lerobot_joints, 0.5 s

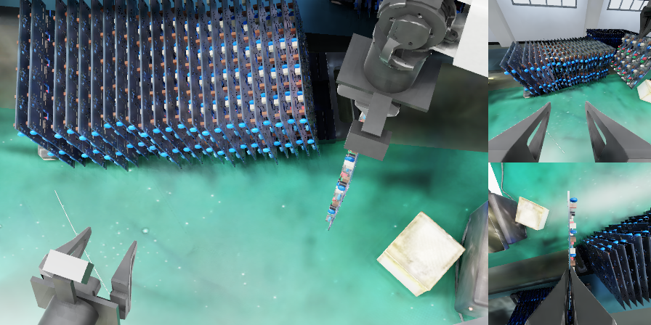R joints -75 -58 90 118 7 -4 82, 447 -165 228, -9 6 -99, 56 83 0, 2. L joints -39 20 4 -132 10 22 24, 377 182 171, 79 -50 -34, -53 -85 1, 58. Camera 168 64 984, 32 -8 -95, -24 -97 0
{"right_j1.pos": -75.3, "right_j2.pos": -58.2, "right_j3.pos": 90.2, "right_j4.pos": 117.7, "right_j5.pos": 6.7, "right_j6.pos": -4.1, "right_j7.pos": 81.9, "right_grip.pos": 2, "left_j1.pos": -38.5, "left_j2.pos": 19.6, "left_j3.pos": 4.1, "left_j4.pos": -132.4, "left_j5.pos": 10.3, "left_j6.pos": 21.7, "left_j7.pos": 24.0, "left_grip.pos": 64}

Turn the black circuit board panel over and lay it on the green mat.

{"right_j1.pos": -72.7, "right_j2.pos": -57.6, "right_j3.pos": 88.3, "right_j4.pos": 124.1, "right_j5.pos": 1.3, "right_j6.pos": -23.8, "right_j7.pos": 78.4, "right_grip.pos": 0, "left_j1.pos": -39.7, "left_j2.pos": 26.9, "left_j3.pos": 4.3, "left_j4.pos": -133.6, "left_j5.pos": 12.8, "left_j6.pos": 17.8, "left_j7.pos": 34.3, "left_grip.pos": 53}
